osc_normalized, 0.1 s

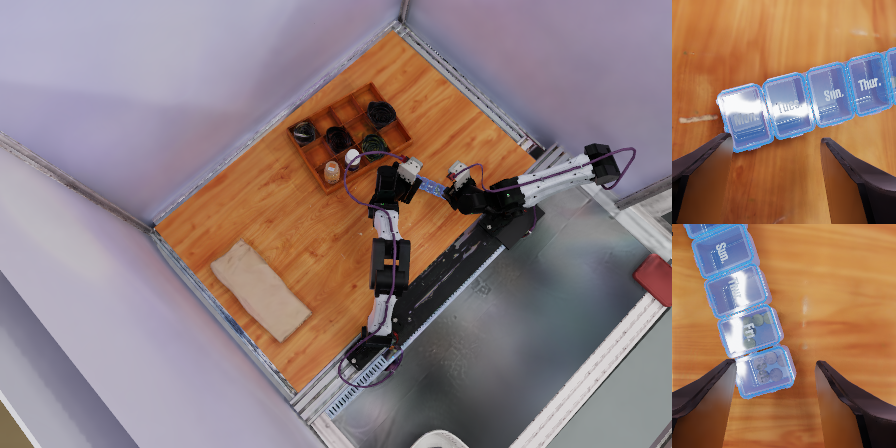R 174 -203 54, 79 -2 -61, 7 -99 11, 49. L 284 -125 43, 4 -87 -49, -99 -11 11, 50. Camera 90 399 1467, 17 -17 -97, -68 -73 1

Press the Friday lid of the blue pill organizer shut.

[0.003, 0.012, 0.026, 0.017, -0.007, 0.007, -0.13, -0.002, 0.003, 0.000, 0.002, 0.003, 0.000, -0.12]
